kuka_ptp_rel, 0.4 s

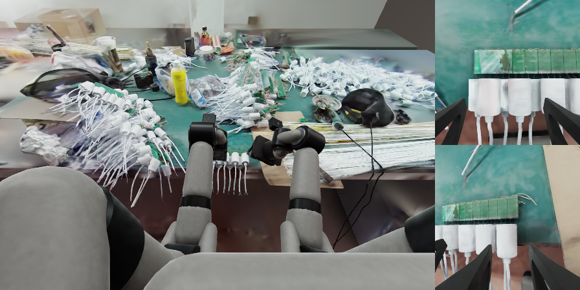R joints 9 -18 3 -113 11 79 2, 561 -64 75, 52 38 -76, -6 -87 -48, 36. L joints 6 -12 -11 -110 -12 77 3, 570 89 72, 54 -3 -84, -6 -100 -1, 75. Torso joints 669. Base. Camera 64 60 623, 70 0 -71, 0 -100 0

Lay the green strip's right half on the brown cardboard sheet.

R: PTP_REL {A1 0.12, A2 -0.12, A3 -0.14, A4 0.00, A5 0.01, A6 0.00, A7 -0.14}
R: GRIP(35.9)
L: PTP_REL {A1 0.00, A2 -0.20, A3 0.14, A4 0.32, A5 -0.19, A6 -0.19, A7 -0.34}
L: GRIP(75.3)
